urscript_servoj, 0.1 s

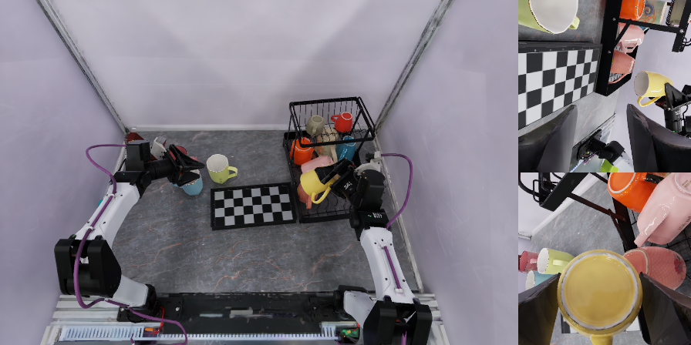R joints -5 66 46 -2 -19 42, 370 -258 228, 91 25 -34, -7 -70 -71, 74. L joints -2 90 70 -20 41 -54, 394 161 220, 55 -68 -48, 22 -44 87, 48. Camera -94 -40 981, 53 0 -85, 0 -100 0
servoj([-0.0958, 1.1473, 0.8113, -0.0338, -0.3272, 0.7260]) # right
rq_move(37) # right
servoj([-0.0311, 1.5670, 1.2185, -0.3554, 0.7235, -0.9396]) # left
rq_move(115) # left

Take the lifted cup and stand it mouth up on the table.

servoj([0.0266, 1.0843, 0.7605, 0.0866, -0.2343, 0.9753]) # right
rq_move(110) # right
servoj([-0.0769, 1.4817, 1.0403, 0.0255, 0.8274, -1.1495]) # left
rq_move(114) # left
